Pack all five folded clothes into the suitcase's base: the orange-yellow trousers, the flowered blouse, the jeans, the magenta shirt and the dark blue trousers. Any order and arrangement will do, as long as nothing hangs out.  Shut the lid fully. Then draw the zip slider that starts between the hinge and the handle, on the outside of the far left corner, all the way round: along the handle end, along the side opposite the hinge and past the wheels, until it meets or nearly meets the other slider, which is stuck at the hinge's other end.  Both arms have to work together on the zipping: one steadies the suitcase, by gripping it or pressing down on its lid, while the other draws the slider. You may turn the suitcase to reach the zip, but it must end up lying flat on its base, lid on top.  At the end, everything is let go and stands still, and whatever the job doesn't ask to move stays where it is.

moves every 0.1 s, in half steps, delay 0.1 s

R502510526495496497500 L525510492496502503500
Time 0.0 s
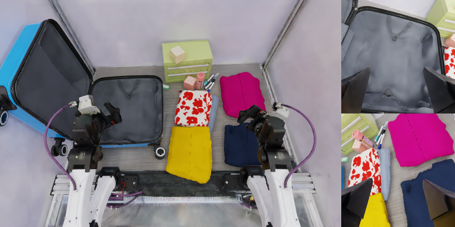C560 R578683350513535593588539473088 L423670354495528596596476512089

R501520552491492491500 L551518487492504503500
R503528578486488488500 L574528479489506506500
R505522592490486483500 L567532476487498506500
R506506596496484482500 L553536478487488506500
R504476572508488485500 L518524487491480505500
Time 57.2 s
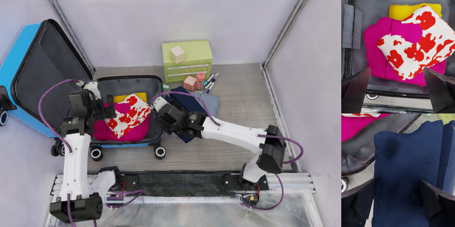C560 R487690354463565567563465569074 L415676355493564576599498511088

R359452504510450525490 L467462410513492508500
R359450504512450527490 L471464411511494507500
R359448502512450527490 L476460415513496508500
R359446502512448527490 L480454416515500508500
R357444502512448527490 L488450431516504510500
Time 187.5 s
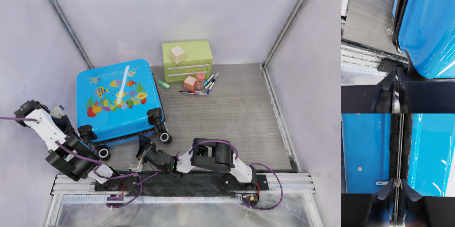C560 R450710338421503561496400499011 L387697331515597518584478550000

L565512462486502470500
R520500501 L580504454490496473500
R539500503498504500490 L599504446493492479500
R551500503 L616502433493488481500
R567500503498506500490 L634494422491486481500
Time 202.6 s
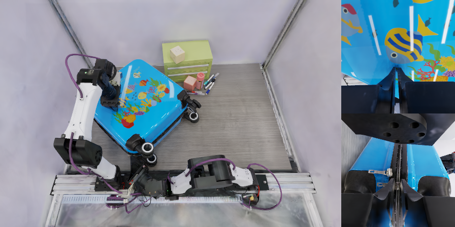C560 R443710311420504560498400504011 L428682363502596526600501492000

R484498490505490495490 L501530496486500500500
R484498490505490495490 L502530498486500500500
R484496490505490495490 L502530498486500500500
R484496490505490495490 L502530498486500500500
R484498490505490495490 L501530496486500500500
R486498490503490495490 L501530496486500500500
R487498492503492495490 L502530498486500500500
R491498491503494495490 L502530498486500500500
R493498491503494495490 L502530498486500500500
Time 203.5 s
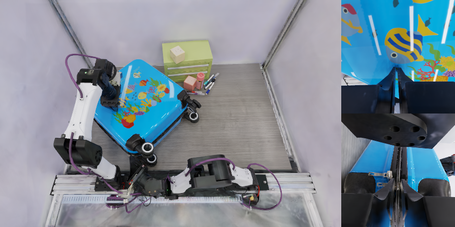C560 R441710311419504558497400503011 L428682363502596526600501492000

R495498493 L501530496486500500500
R497498492 L501530496486500500500
R499498492 L502530498486500500500
R499498494 L502530498486500500500
R499498494 L501530496486500500500
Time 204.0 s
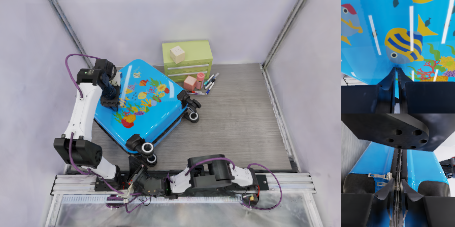C560 R441710311418504558496400502011 L428682363502596526600501492000

R499498494 L502530498486500500500
R499498494 L501530496486500500500
R499498494 L502530498486500500500
R499498496 L501530496486500500500
L501530496486500500500
L501530496486500500500
R500498498500500500516 L502530498486500500500
R500498498500500502516 L502530498486500500500
R500498498498500502514 L501530496486500500500
R507494505497506505500 L501530496486500500500
R511494509497508507500 L501530496486500500500
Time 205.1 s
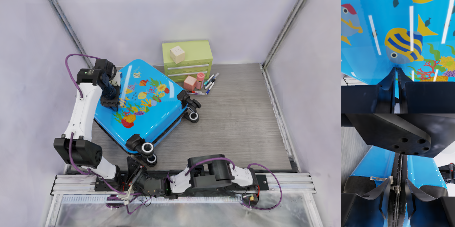C560 R440711310416506554493400500026 L428682363502596526600501492000

R511494509497510507500 L501530496486500500500
R511494509497508507500 L502530498486500500500
R509492505497508507500 L502530498486500500500
R506494497497506507500 L501530496486500500500
R512494488497504505500 L501500494492500499500
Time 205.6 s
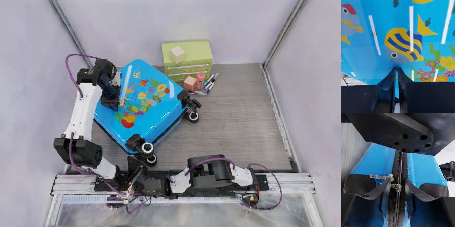C560 R441711311418506556494400500026 L428682363502596526600501492000

R519494479 L499470492496500499500
R523494475 L499450492498500498500
R542494468 L489428481510500499540
R558494468 L481414464522500499540
R551490475 L482432460518500499540
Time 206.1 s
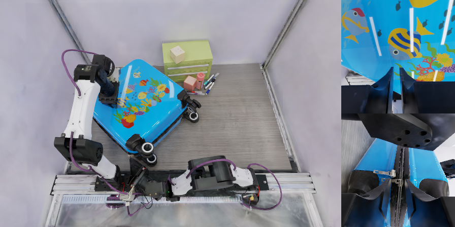C560 R445712308418506557493400501026 L427676363501596529600501492038

R561486477499500506500 L481422454526502498540
R576486481499500508500 L484416458530502500540
R579492485 L485426464528502500533
R582496496490504512500 L487428465528502498511
R580498509478506517500 L488434469526504498505
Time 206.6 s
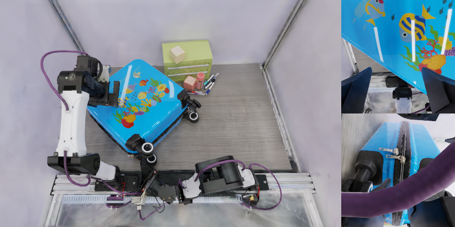C560 R457711305418506557494400501026 L423664357500590544600503493088

R583506519472508518500 L490442473522504499500
R588498524469510521500 L499456480516504498500
R589490528467512523500 L506468485510506497500
R589488530469512521500 L509478489505504495500
R588482538467512521500 L509482491505504495500
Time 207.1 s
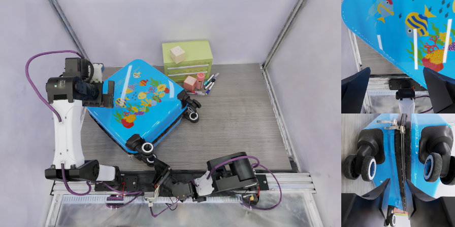C560 R474708308421506560507402519026 L420659355499586551600505494088

R587484542468512517500 L509484493505504495500
R589490546467512513500 L509484493505504495500
R586492550469512508540 L507484493503502495500
R580496551468510504540 L505486493
R574500554468508501540 L503492495
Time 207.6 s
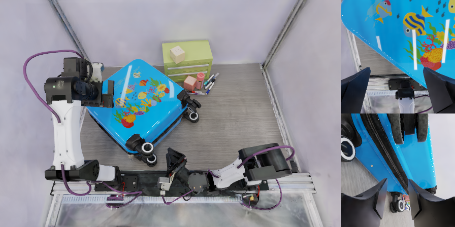C560 R487698317425504566525409534064 L421657354501585553600503492088

R554518537477504493525
R546526538477500491520
R542534542476498487509
R548526554472500490500
R540522543475500491500
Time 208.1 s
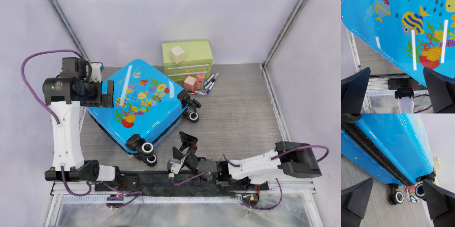C560 R499690330430508571537419545087 L422657354502585552600503492088

R530518538473496494500
R520514542473494494500
R524498553469496498500
R520496544474496500500
R515496538474494502500
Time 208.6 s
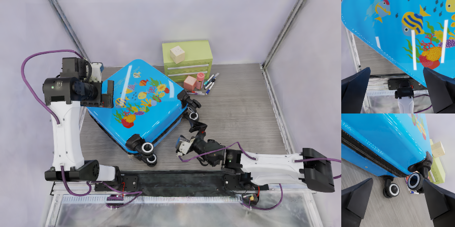C560 R507685342434513574544427552087 L422657354502585552600503492088

R514502540472492500500
R520498554468496502500
R516494542472496502500
R512492539473494506500
R510498541470492504500
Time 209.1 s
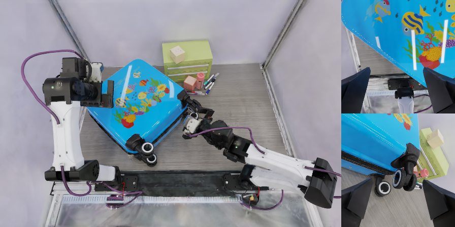C560 R512680352436518575549435558087 L422657354502585552600503492088

R516496554469494506500
R513502547472496504500
R508508543470492504500
R508512545470492504500
R515506561469494508500
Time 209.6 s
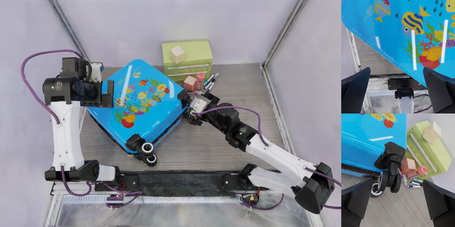C560 R517674364437524574554446564087 L422657354502585552600503492088

R513508553473496506500
R509510549473494508500
R510514553471494508500
R513512563471496510500
R514514557475498508500
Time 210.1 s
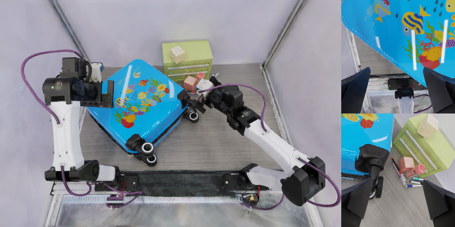C560 R525670380440529575562458566087 L422657354502585552600503492088

R506520544477496507500
R501522532478494505500
R501522532480494505500
R504524530482496504500
R503524524484496504500
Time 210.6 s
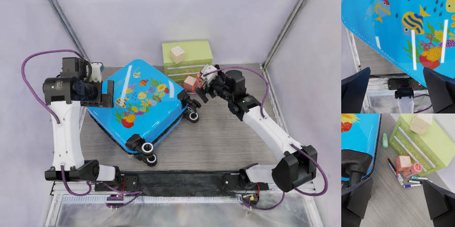C560 R527669387440531573564464568087 L422657354502585552600503492088

R501524518486494502500
R498522516486494502500
R498520516488494502500
R500522516488496502500
R500524516488496502500
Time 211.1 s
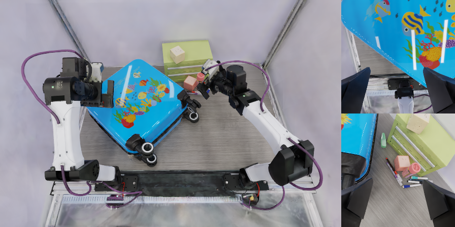C560 R528669391440533573565467569087 L422657354502585552600503492088

R500524512488496502500
R497524507490496501500
R494524503490494501500
R494522501490494501500
R494522501492494501500
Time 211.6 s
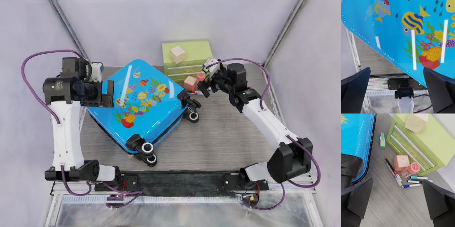C560 R528669392440533572565468569087 L422657354502585552600503492088

R494522501492496501500
R496520503492496501500
R498516500494498501500
R498508498
hold
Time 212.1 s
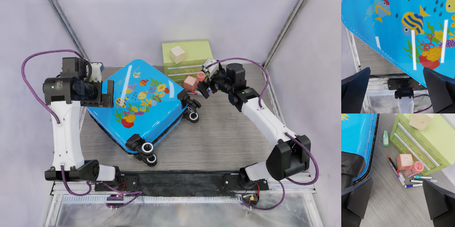C560 R528672392438536570564471571087 L422657354502585552600503492088

hold
hold
hold
hold
hold
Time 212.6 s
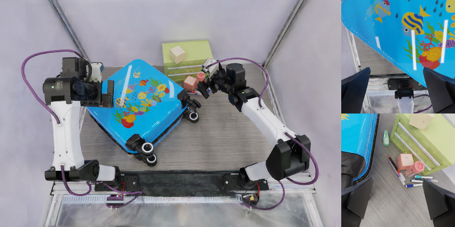C560 R528672392438536570564472571087 L422657354502585552600503492088

hold
hold
hold
hold
hold
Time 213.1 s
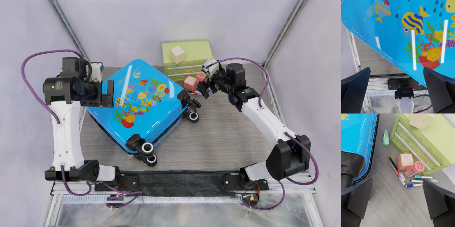C560 R528672392438536570564472571087 L422657354502585552600503492088

hold
hold
hold
hold
hold
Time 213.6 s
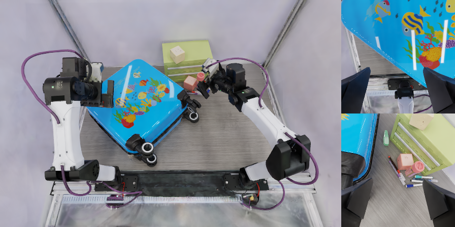C560 R528672392438536570564472571087 L422657354502585552600503492088

done
